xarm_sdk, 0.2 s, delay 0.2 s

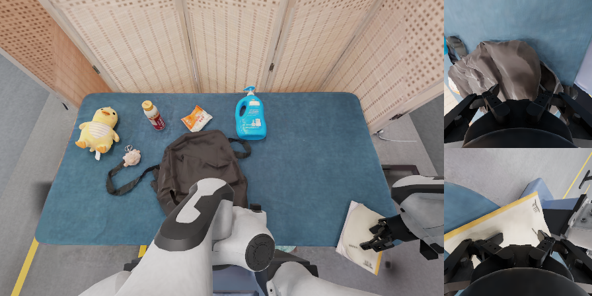R 145 -528 17, -29 38 -88, -52 71 48, 85. L 247 -8 65, 34 23 -91, -94 5 -34, 85. Camera 177 -13 767, 40 1 -92, 1 -100 -1
right.set_servo_cartesian([144.9, -527.8, 16.8, 151.4, -0.2, -143.6])
right.set_gripper_position(850)
left.set_servo_cartesian([247.1, -7.7, 65.5, -159.6, 13.6, -88.2])
left.set_gripper_position(850)

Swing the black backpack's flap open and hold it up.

right.set_servo_cartesian([146.4, -525.3, 19.6, 151.7, 0.0, -143.9])
left.set_servo_cartesian([247.1, -8.0, 65.5, -159.6, 13.5, -88.2])
